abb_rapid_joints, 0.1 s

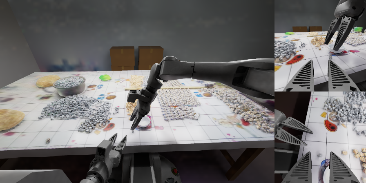R joints -3 -34 -90 -99 35 -50 52, 227 52 70, -4 40 -92, 99 11 0, 60. L joints 135 9 8 -131 1 6 -3, 163 117 32, 93 -25 -28, -26 -97 0, 47. Base. Camera -240 27 561, 86 -1 -51, -1 -100 0
T_ROB_R: MoveAbsJ [-3.3,-33.8,-89.6,-99.3,35.5,-49.7,52.1], vmax, fine, tool0;
T_ROB_R: g_MoveTo 60.3;
T_ROB_L: MoveAbsJ [135.3,9.0,7.6,-130.9,1.0,5.6,-3.0], vmax, fine, tool0;
T_ROB_L: g_MoveTo 47.4;
Set_base [0.0,0.0,0.0];

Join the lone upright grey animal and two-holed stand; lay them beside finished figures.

T_ROB_R: MoveAbsJ [-3.7,-34.0,-89.4,-99.3,35.5,-49.6,51.8], vmax, fine, tool0;
T_ROB_R: g_MoveTo 50.9;
T_ROB_L: g_MoveTo 48.3;
Set_base [-0.1,0.0,0.0];
